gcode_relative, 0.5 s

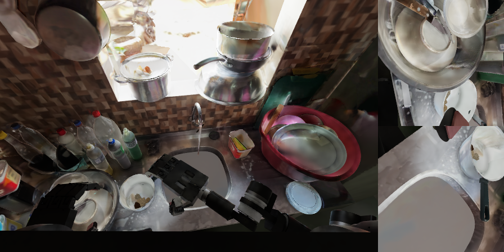R 345 84 168, -30 87 -40, 92 14 -37, 112, tips -36 85 167, 54 203 221, 52 231 197, 52 250 165. L 251 358 219, 54 -78 -31, -75 -62 23, 100, tips -28 -95 161, 20 -200 201, 15 -225 176, 13 -242 144. Base. Camera 113 -1 862, 66 1 -75, 1 -100 -1

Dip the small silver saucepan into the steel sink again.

T1 G91 G1 X0.0 Y0.0 Z0.0 A0.0 B0.0 C0.0 S111.9
T2 G91 G1 X0.0 Y0.0 Z0.0 A0.0 B0.0 C0.0 S99.8
M100 (base) -3.9 13.7 2.8
